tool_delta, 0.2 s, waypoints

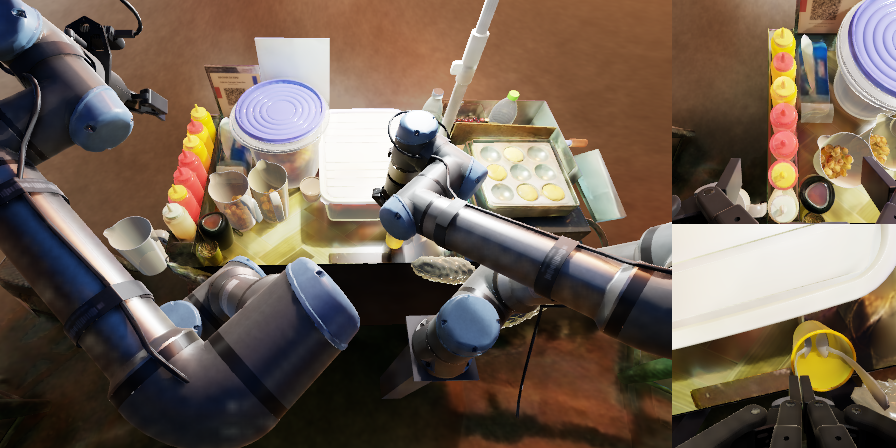R 164 783 507, 0 100 0, 98 0 -21, 2. L -390 504 557, -1 87 49, 100 0 3, 87. Camera 936, 1 86 52, 100 -2 0

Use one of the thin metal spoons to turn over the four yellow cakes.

R500500496500500500498
